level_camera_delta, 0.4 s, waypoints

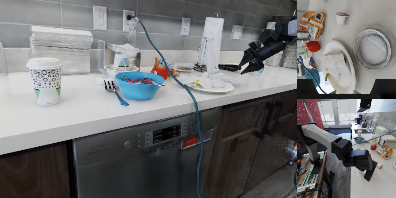R 438 143 869, -76 63 16, 64 77 -2, 32. Camera 234, 3 35 94, 100 -8 0

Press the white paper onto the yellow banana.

R470508491509483464481
